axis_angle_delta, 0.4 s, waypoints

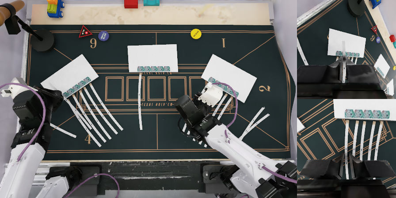R 281 -195 21, 57 -35 -74, -52 -85 0, 21. L 324 369 88, 68 27 -68, 64 -67 38, 9. Camera 209 17 813, 12 -1 -99, -1 -100 1

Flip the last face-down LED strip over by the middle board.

right position: 1.7 2.1 2.8; rotation: 0.81 -0.58 -0.04 8.7; gripper: 2.0
left position: 3.3 -5.9 1.8; rotation: -0.82 -0.53 -0.22 15.4; gripper: 0.2
